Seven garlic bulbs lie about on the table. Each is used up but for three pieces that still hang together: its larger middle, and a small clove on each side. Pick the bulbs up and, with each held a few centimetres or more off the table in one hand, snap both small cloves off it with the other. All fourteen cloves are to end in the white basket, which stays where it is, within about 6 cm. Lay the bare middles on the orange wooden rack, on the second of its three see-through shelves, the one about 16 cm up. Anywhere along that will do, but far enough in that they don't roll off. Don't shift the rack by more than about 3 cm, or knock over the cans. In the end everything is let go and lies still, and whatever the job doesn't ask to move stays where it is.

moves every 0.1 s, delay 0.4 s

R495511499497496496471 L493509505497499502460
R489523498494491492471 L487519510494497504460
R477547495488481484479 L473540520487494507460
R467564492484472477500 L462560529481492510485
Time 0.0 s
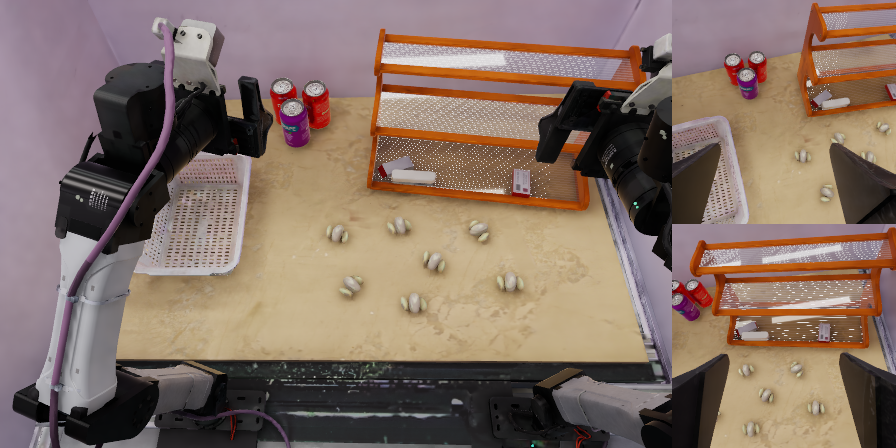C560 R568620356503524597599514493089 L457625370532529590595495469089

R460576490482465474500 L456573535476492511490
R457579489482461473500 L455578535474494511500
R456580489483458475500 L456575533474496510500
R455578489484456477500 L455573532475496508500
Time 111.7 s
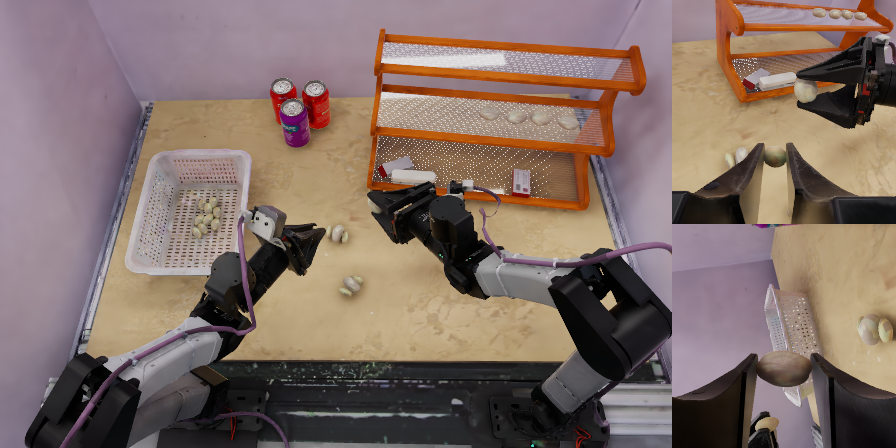C560 R508704383452529583518596477042 L477694364558499582580479443018

R544466537525500441490 L412546514437484525490
R545471536522501438490 L413535510439485520490
R546474537518503437490 L420538505446488515490
R546476538514504436490 L428546497452491511490
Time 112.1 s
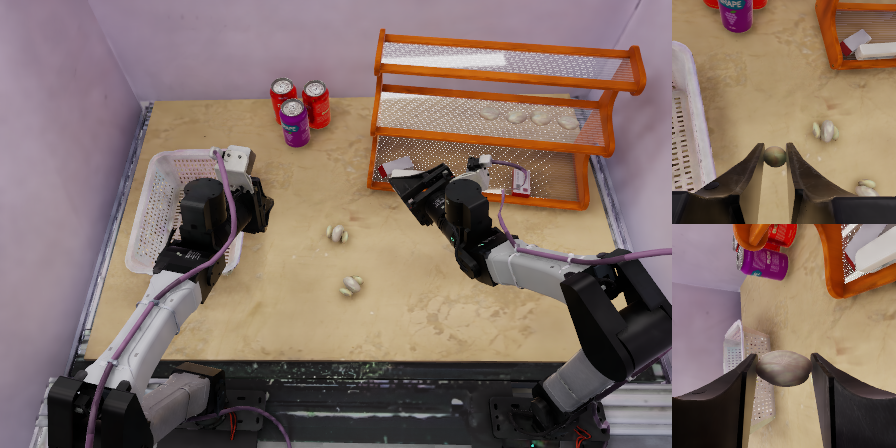C560 R522701393468527591552585493042 L452695380529546584596486475018

R537486544509503446490 L448568484464496507490
R529495548504502455490 L463580481476499505490
R517503554501499471490 L477578483487502503490
R507506557499496483490 L483572492494502503490
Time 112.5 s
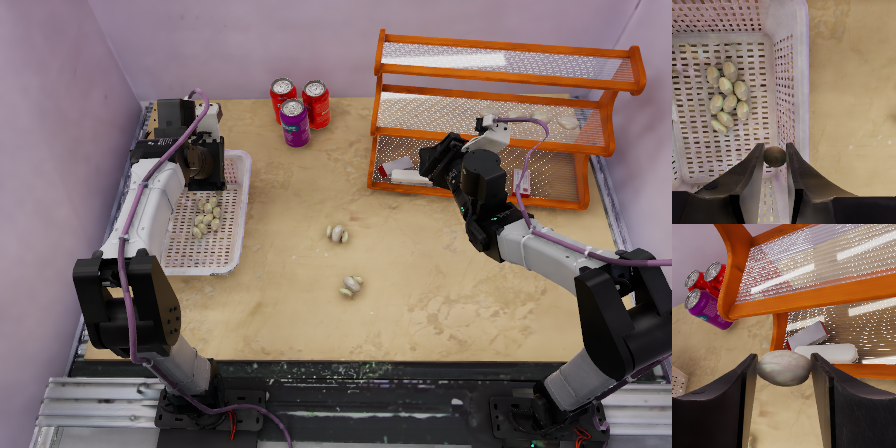C560 R538692406487519597589545503042 L426703393506585552600495498018

R498506557499494492490 L487553502499502503519
R493506554500492496490 L489538506502502503519
R486508540500490499490 L492522505502502503518
R482510528499490500490 L493515503501501503500
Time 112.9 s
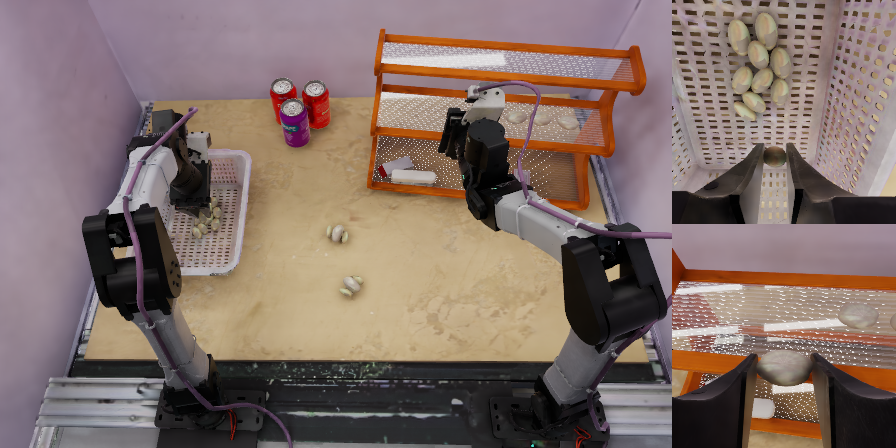C560 R551690422502516599600505497042 L416724387502596528600497502018

R480508515499490501490 L496501499
R479502509500490501490 L499489495
R479498505501490501514 L505461493498501502500
R480495504501490501510 L510434494
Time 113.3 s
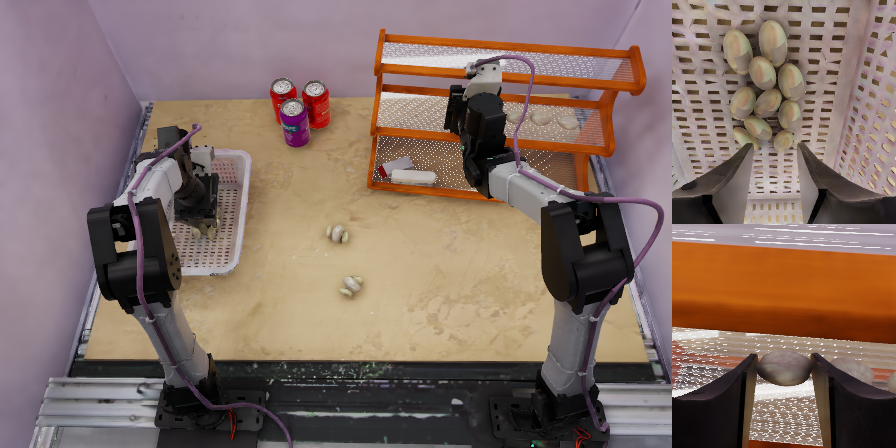C560 R556694438506516598600499494042 L414732389502596529600498501035

R480494502501491502510 L512420496
R479493499501491502500 L515418492
R477490483501491502500 L511447485497499502500
R475487466501491502500 L506475481493498501500
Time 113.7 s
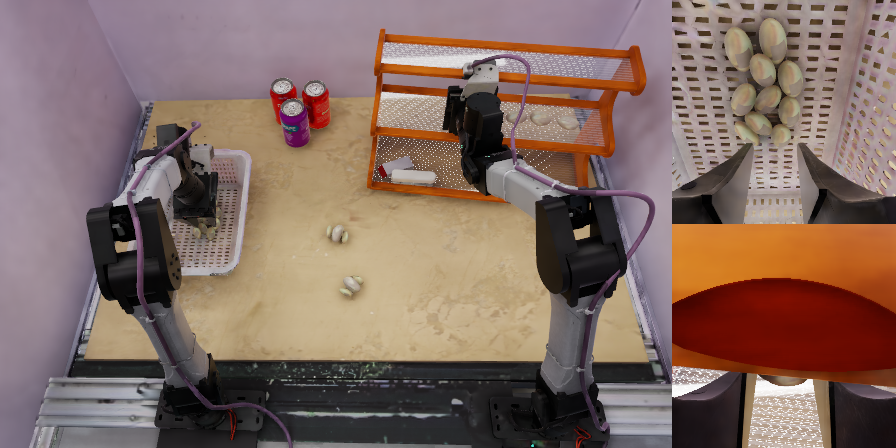C560 R556697440505518598600498495047 L414729389502596528600498501036

R471484441501491502500 L502496481492498501500
R468475424502491503500 L500500486494498501500
R454481419496490509508 L499499493497499502500
R446487421490490515508 L499498497
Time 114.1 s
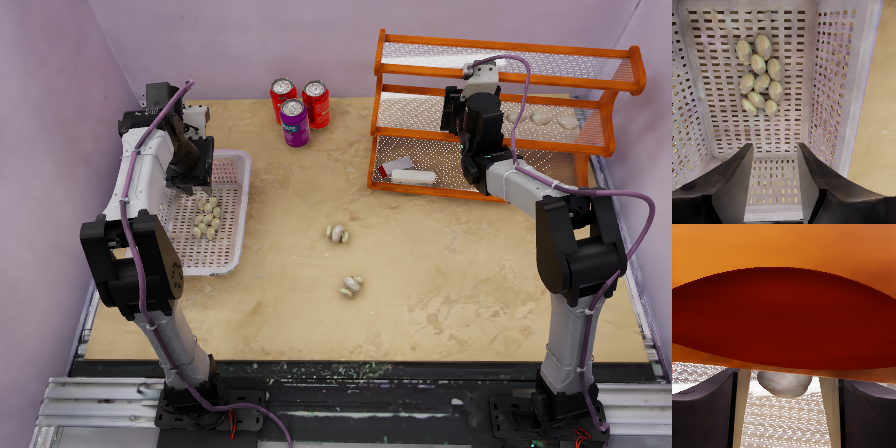C560 R556698439505519598600498495052 L418706392502594534600499499036

R438506428476492523506 L499498498
R433530428461495528500 L499498499
R430550426450500528500 L499498499
R428555423445505526500
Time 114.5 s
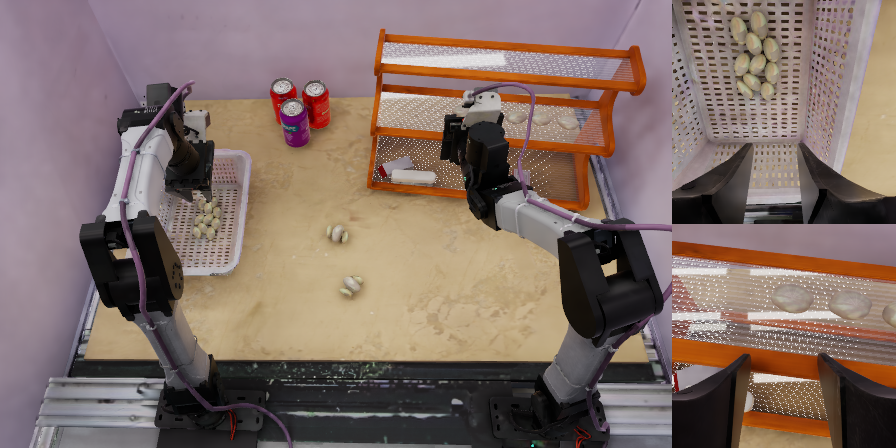C560 R551694417501521598600499499056 L419706388502596529600498500036

R429556418445512521500
R432562414444517516500
R437565410445523508500
R442561408448528501500
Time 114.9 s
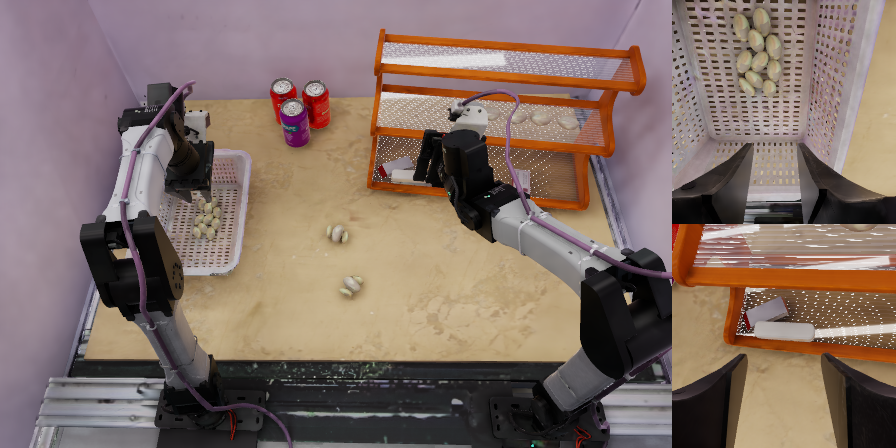C560 R535696400492545589598521498059 L418706388500596528600499500036

R448554409454532494500
R454549410460535489500
R472545423469530487500
R488541437477525487500
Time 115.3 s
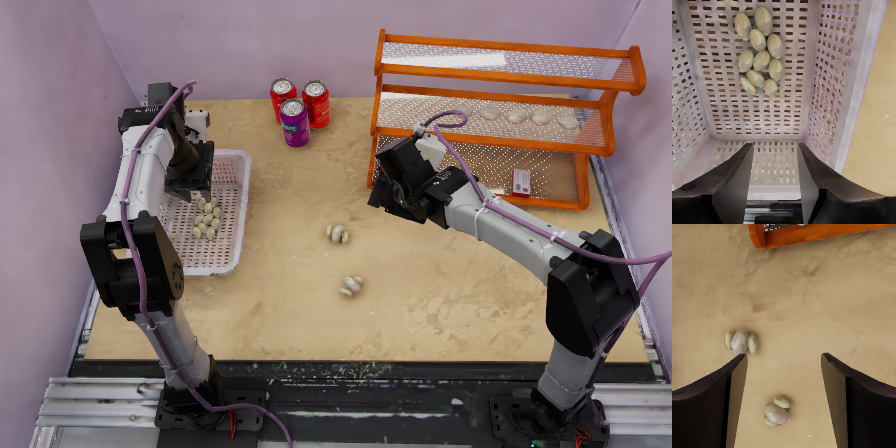C560 R513710382494578562592529473059 L418706387500596528600500501036

R504528454484517490500
R507515469489511494500
R504505477492506497500
R501502479493503498500
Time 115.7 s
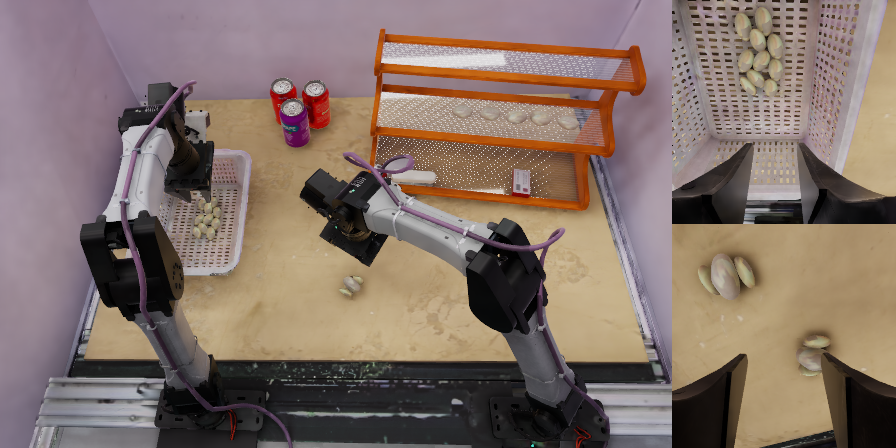C560 R495725364512593535582511444059 L418706387500596528600500501036

R502502479492502498500
R502502479492501498500
R502502479492501498500
R501502479492501498500
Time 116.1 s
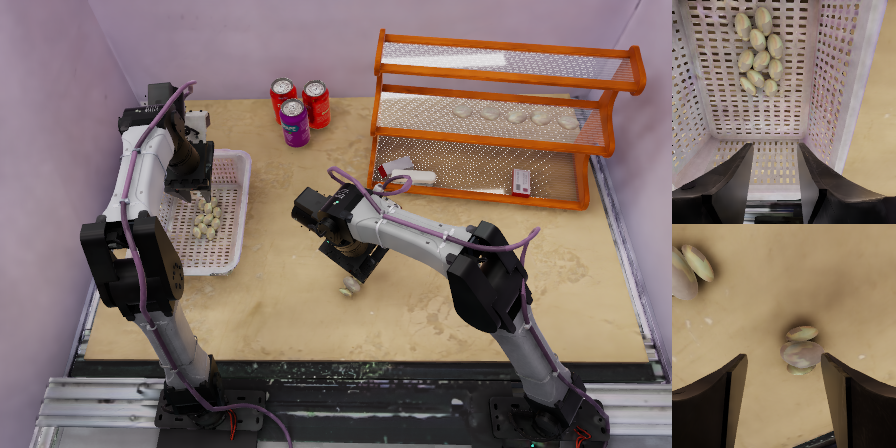C560 R496730360519594528576504435059 L418706387500596528600500501036

R502502481493501498500
R501501485494500498500
R499501489496499499500
R498501493
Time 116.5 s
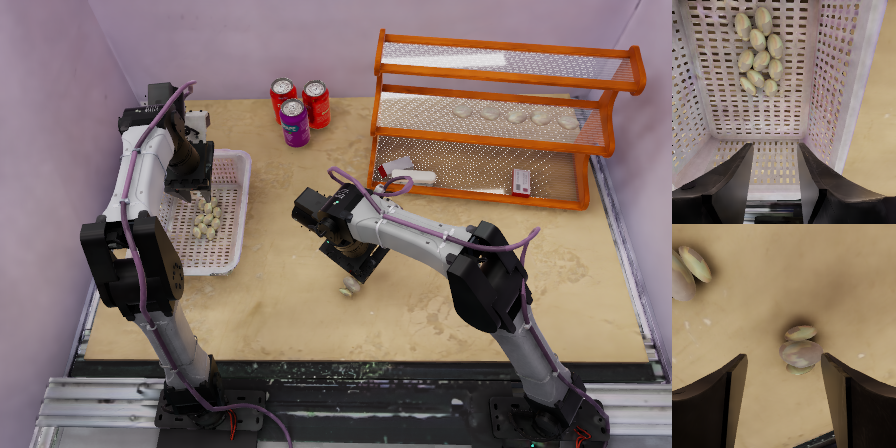C560 R496730359520594527575503434059 L418706387500596528600500501036

R499502497
hold
R500501502
R500501502
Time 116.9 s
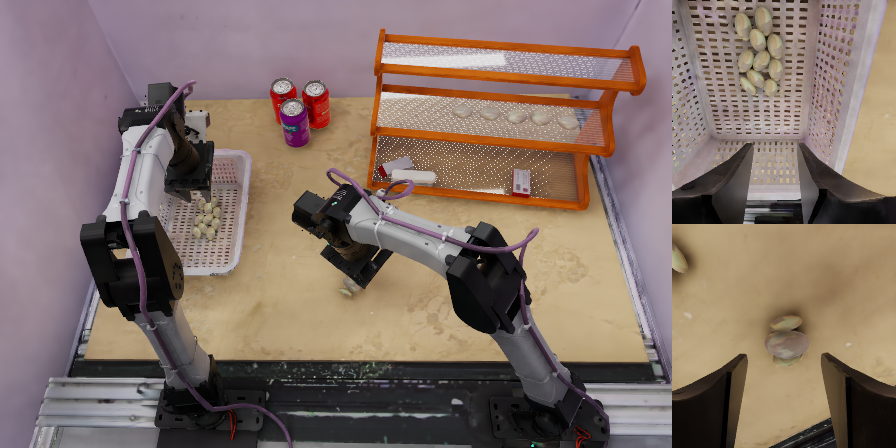C560 R497730355522595522574499433059 L418706387500596528600500501036

R500501502
hold
R500499502
R500499502
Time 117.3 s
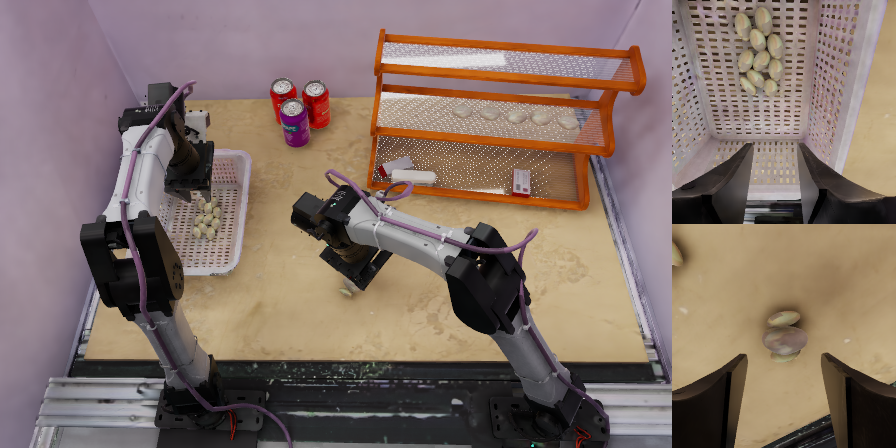C560 R497730355522595521575498433059 L418706387500596528600500501036

R500499502
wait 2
R500505501499500502500
R499510500497501503500
R499521498493501506500
R500531495489501508500
R501530496490501507500
R500523499493501507500
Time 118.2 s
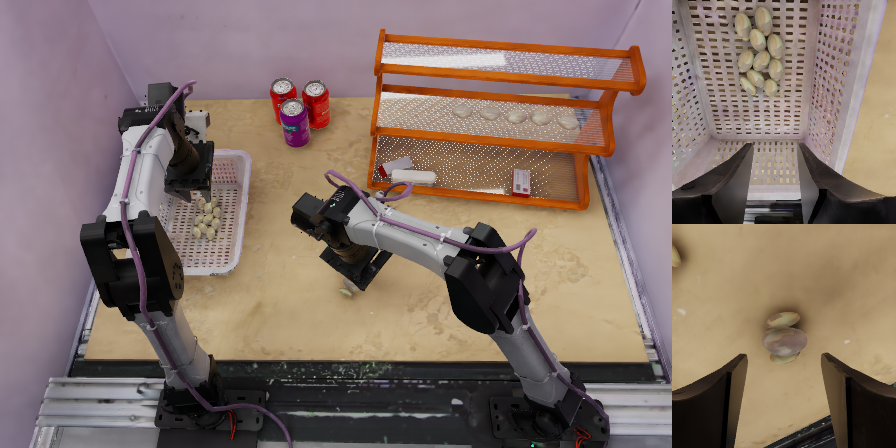C560 R497731355522595521575498433059 L418706387500596528600500501036

R498513500496501505500
R498509499497500504500
R500506499498500502500
R502505499
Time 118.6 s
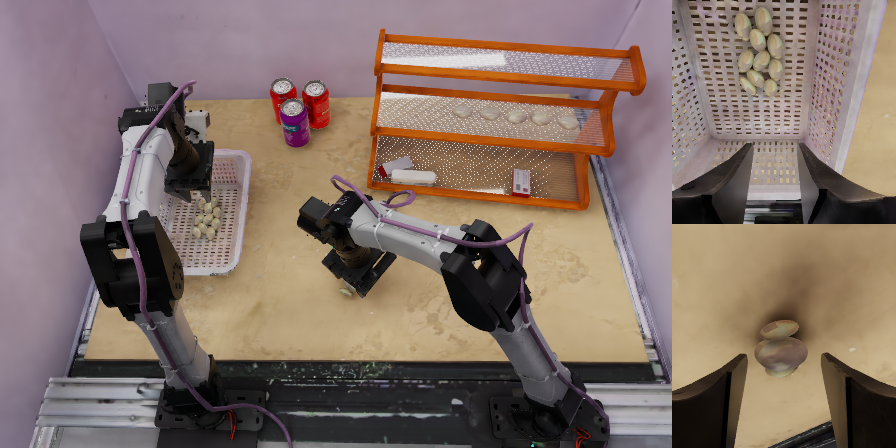C560 R497737353517597514574497433059 L418706387500596528600500501036

R504506498
R505506498
R505505498498500500460
R503502500498500500460
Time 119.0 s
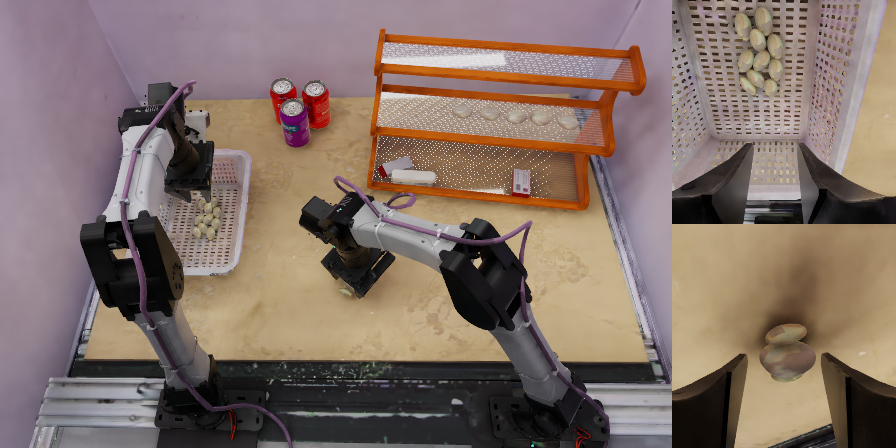C560 R495739354514598513574499433059 L418706387500596528600500501036

R501499501499500501460
R500499501500500500460
R500499500500500500460
R499499500500500500460
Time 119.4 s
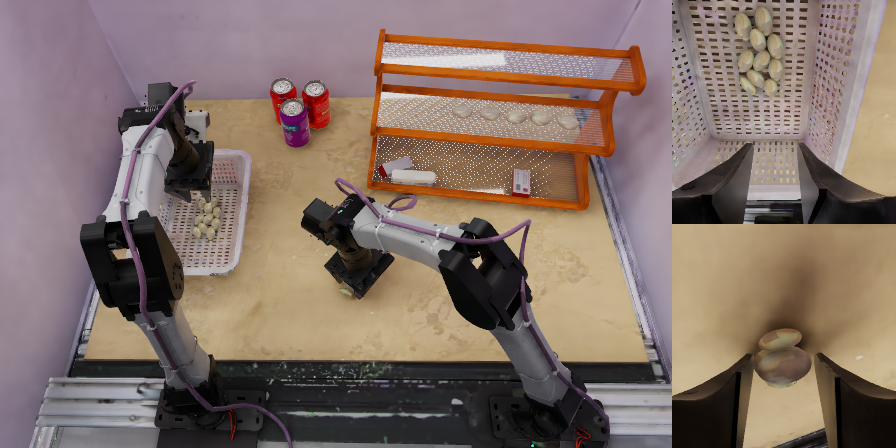C560 R496741353514598512574497433045 L418705387500596528600500501036

hold
hold
hold
hold
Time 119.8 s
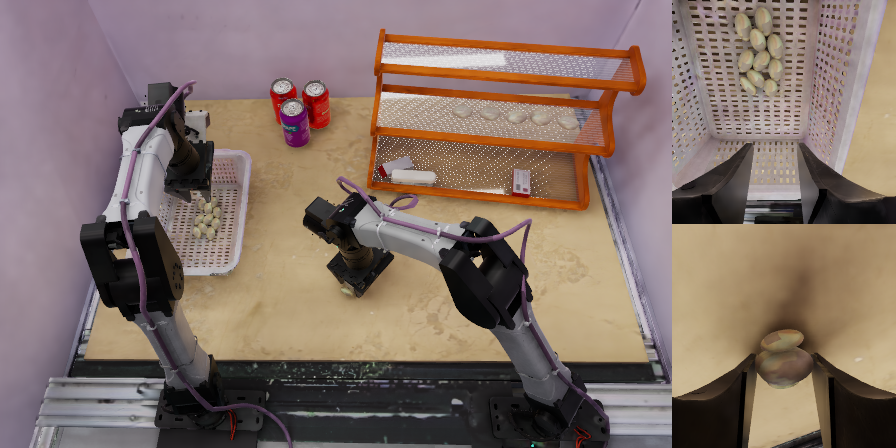C560 R496741353514598511574497433042 L418705387500596528600500501036

R498499501
R498499501
R498499501
R498499501
R498499501
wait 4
R500492499 L501500500
R500485499 L502500500501500500500
R501470503502502505490 L519497496512502499500
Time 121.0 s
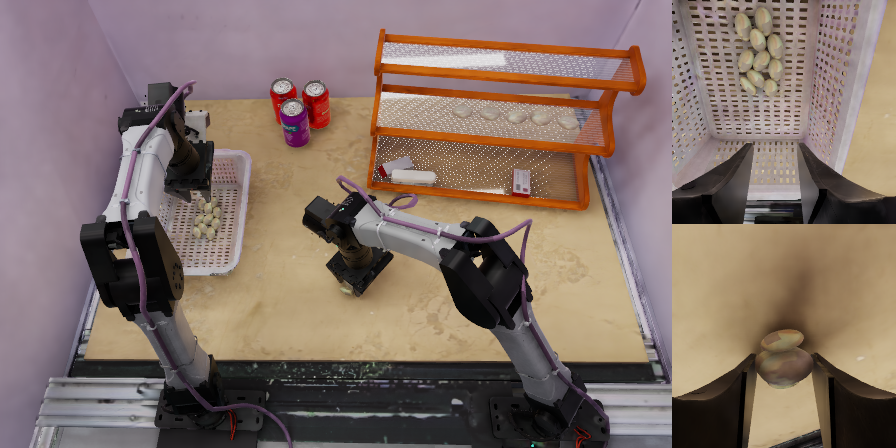C560 R496740354513599511574498433042 L418705387500596528600500501036

R504458504503504510490 L536494492522504498500
R509451513508510525490 L561491484536507493500
R512443524515515539490 L577484488548509488500
R512441534521517551490 L585482495554511481500
R501441546527517559490 L590479501556513474500
R490443551532513562490 L591477505552516469500
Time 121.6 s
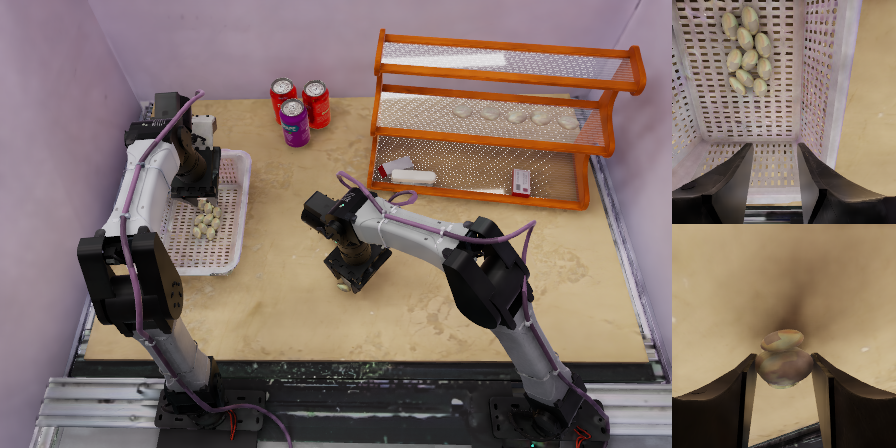C560 R495736354509599512573501432042 L424705383501593537600500497036

R485443552535509562490 L593476503547518467500
R484437552539505560490 L594473499533520471500
R487428552543502559490 L595471495522522475500
R489426544541500551490 L588473496512520482500
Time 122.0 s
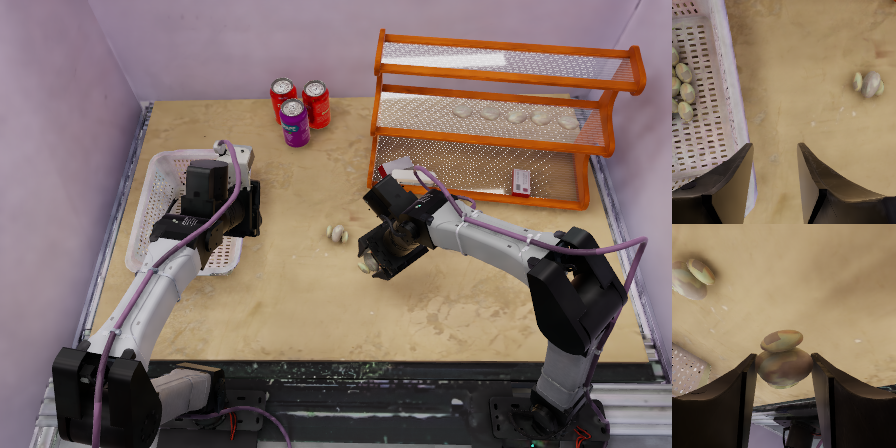C560 R506725360476593528552537423042 L449703373521564574598491480036

R493427535538499543490 L578487497504517487500
R494438524530498532490 L559498509500511492500
R494453512522497522490 L545498522501505494500
R494464504514497514490 L530498527503501495500
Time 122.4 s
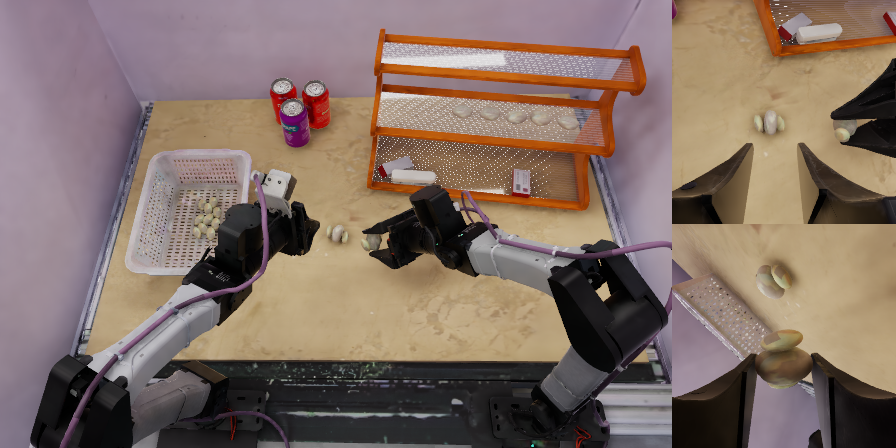C560 R505721371445567550523569431042 L478698369552532580585477454036

R496473499510497510490 L523500525503500496500
R499482498507498507490 L516499518503500497500
R500486497506498505490 L511496514503500497500
R501488498505499504490 L508495510502500497500
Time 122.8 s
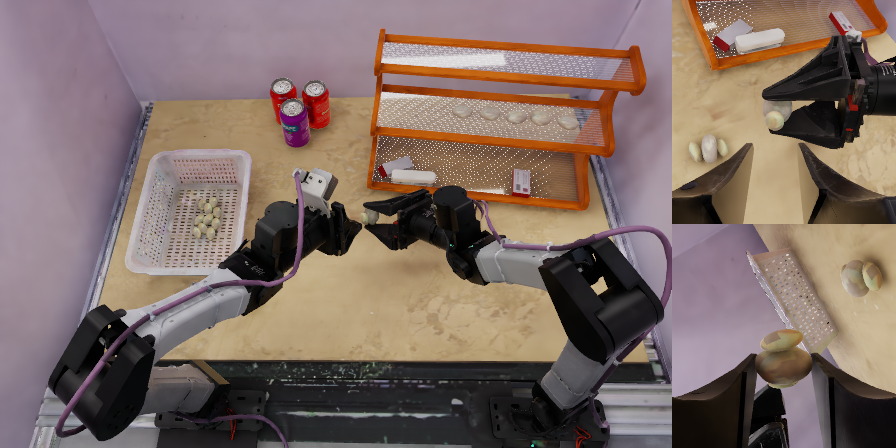C560 R504709379432539562502586449042 L496699370563529572578472444036

R501489500504500503490 L506497507
R501490501503500503490 L505499507
R501492501503500502490 L505501506
R501495500 L504501506
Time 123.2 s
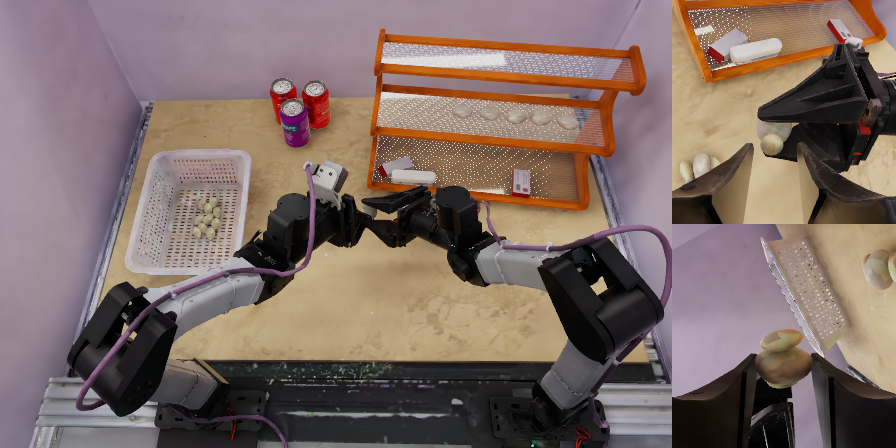C560 R503706379429533562499588452042 L500700373564527572577471443036

R500497500 L504501505
L502500504
L501498503
L500498501
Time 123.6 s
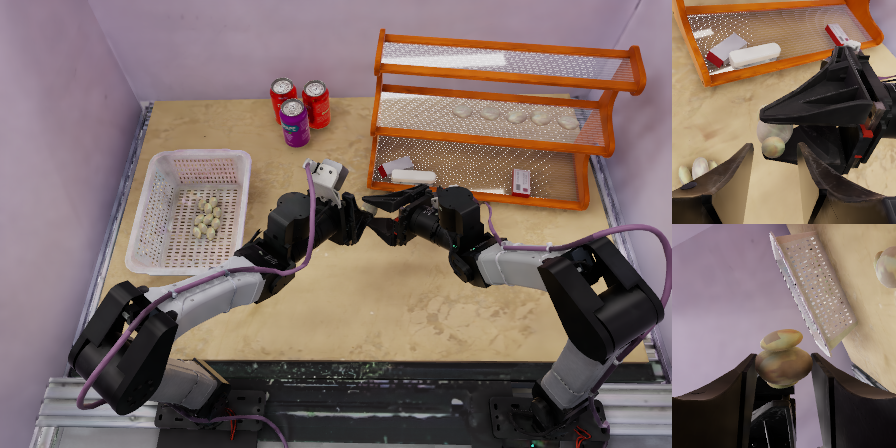C560 R503704379428529563496589455042 L501699374564526572577471443036

hold
hold
hold
hold
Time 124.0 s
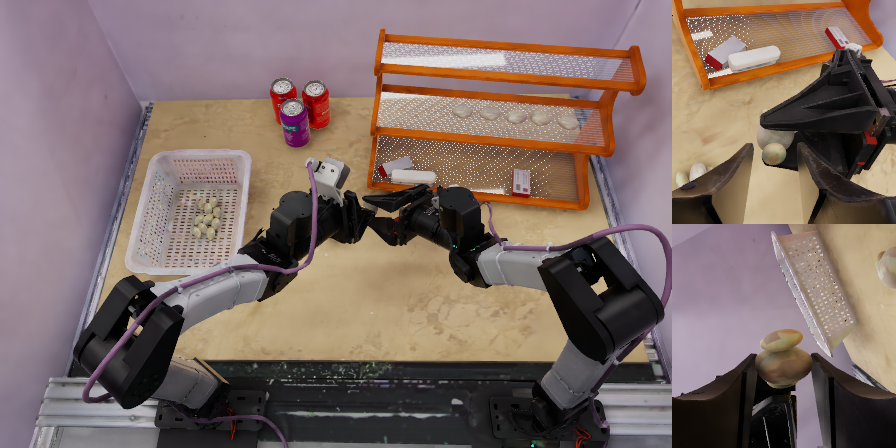C560 R503704379428528563496589455042 L501699375564525572576470443036

hold
hold
hold
hold
hold
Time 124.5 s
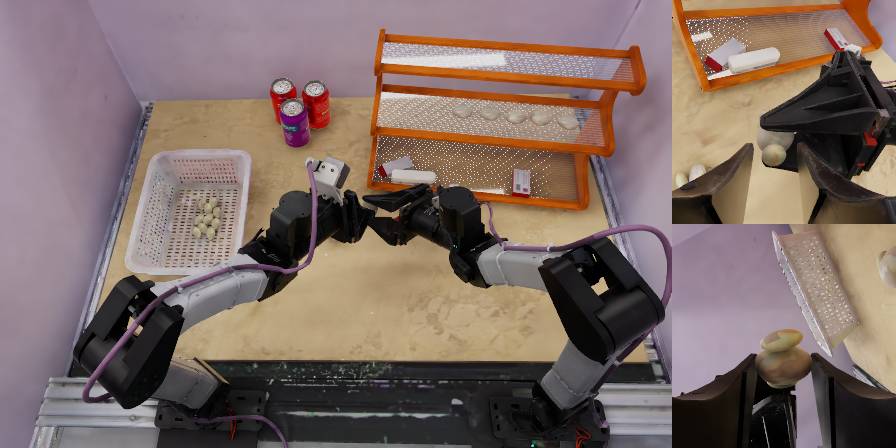C560 R503704379428528563496590456042 L502699375564525573576470443036

L500501500500500501464
L500502499500500501464
L500501500500500501477
L500501500500500500483
L500501499500500500483
L500501500500500500483
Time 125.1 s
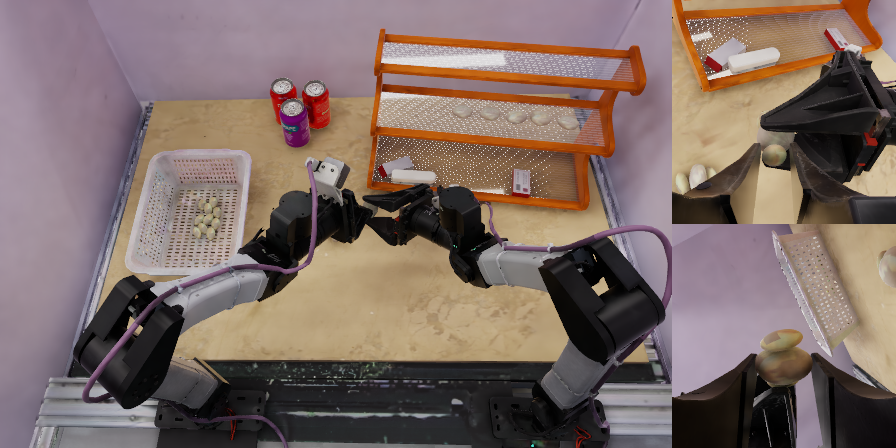C560 R503704379428528563496589455042 L501699375564525573576470443021

L497500496
L494498493
L486495486
L479492479
L469488468
R505505506499504499490 L463486462
R512510513498507497490 L452489463497499503490
R521516523497512495490 L443492467495496507490
